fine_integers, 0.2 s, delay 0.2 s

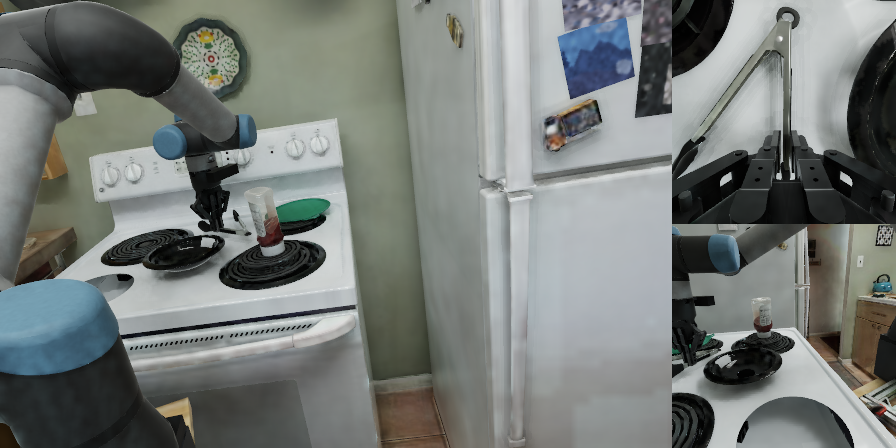R 751 -27 43, -1 0 -100, -82 57 1, 8. Camera -404 -271 420, 93 -6 -35, -12 -98 -14
75102,-2654,4300,14466,-27824,-117,839

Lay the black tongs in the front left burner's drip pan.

75291,-2707,7288,14490,-27870,-50,0
